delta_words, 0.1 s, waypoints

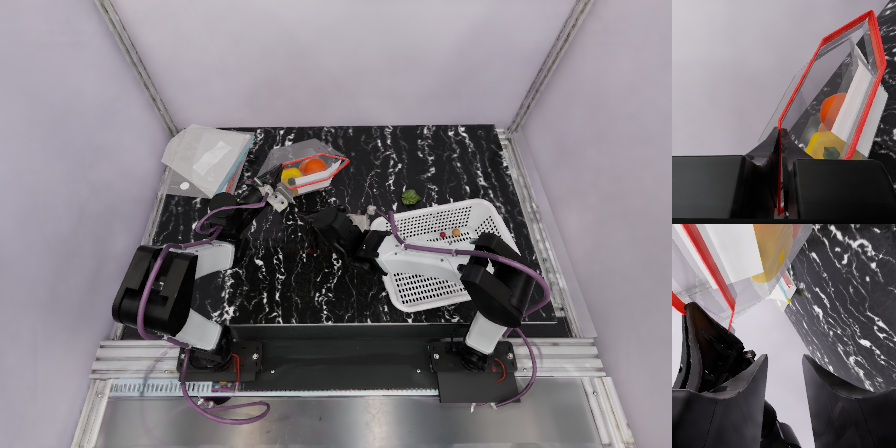R -89 777 471, -42 49 76, 12 86 -49, 32. L -147 713 581, 62 -15 77, 62 70 -36, 1. Camera 948, -1 86 51, 100 1 0

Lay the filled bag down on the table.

R cw 1 close 1 L right 7 down 95 near 32 tipnear 1 cw 5 tipleft 6 close 1
